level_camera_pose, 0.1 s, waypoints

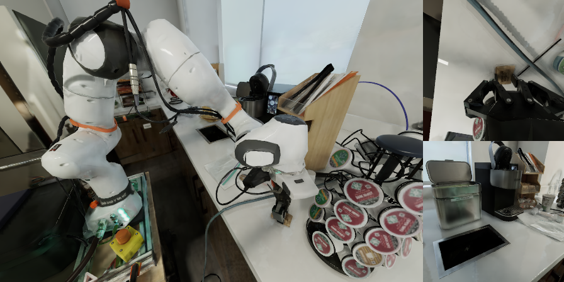R 202 476 302, 9 99 -7, 64 0 77, 44. Camera 488, -4 49 87, 100 8 0
R551619325509599493564500577044

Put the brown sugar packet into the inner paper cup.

R550615326508599493564500577004
